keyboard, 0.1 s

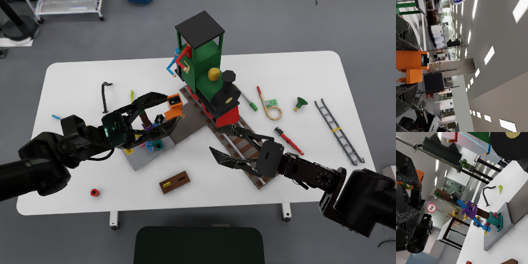R 33 597 229, -90 17 40, -30 43 -85, 40. L -64 531 283, 93 -19 32, 35 15 -93, 48. Camera 856, -1 92 39, 100 1 0

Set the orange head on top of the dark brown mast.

L> a16 w5 k1 q3 l1 x45
